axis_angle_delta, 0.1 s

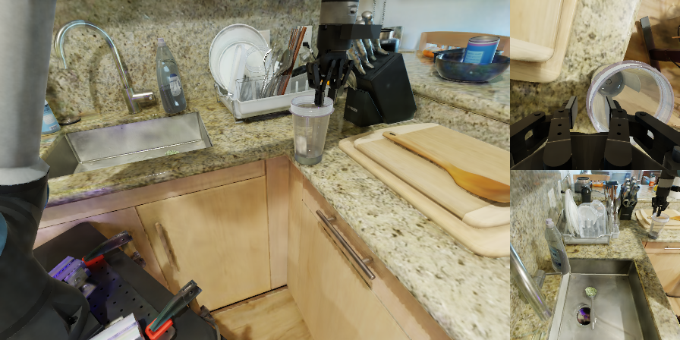R 655 -174 312, -8 3 -100, -93 35 9, 33. Camera 64 -405 509, 66 52 -54, 59 -81 -6

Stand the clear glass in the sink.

position: 0.0 -0.1 -1.3; rotation: 0.54 0.83 -0.12 0.1; gripper: 0.0
